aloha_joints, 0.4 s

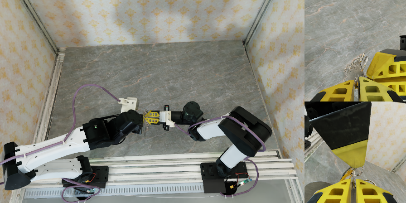R joints 41 91 22 72 -46 -27, 189 22 187, 4 100 4, 88 -6 48, 3. L joints -65 62 52 -37 -27 -46, 184 57 206, 65 -38 -66, -28 -92 26, 3. Camera -170 -3 975, 48 0 -88, -3 -100 -2
[-1.127, 1.082, 0.910, -0.649, -0.469, -0.807, 0.03, 0.723, 1.584, 0.377, 1.264, -0.804, -0.466, 0.04]

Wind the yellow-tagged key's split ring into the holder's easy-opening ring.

[-1.007, 1.058, 0.942, -0.641, -0.225, -0.743, 0.00, 0.710, 1.526, 0.403, 1.186, -0.810, -0.346, 0.00]
